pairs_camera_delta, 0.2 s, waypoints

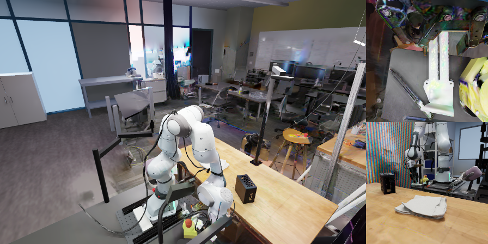R 140 621 1051, -19 81 56, -74 26 -63, 58. Camera 1000, 0 -92 -40

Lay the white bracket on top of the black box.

position x=-1 y=+15 z=+10 rotation rx=+0.8 ry=-0.1 rz=-0.3 grip=+1
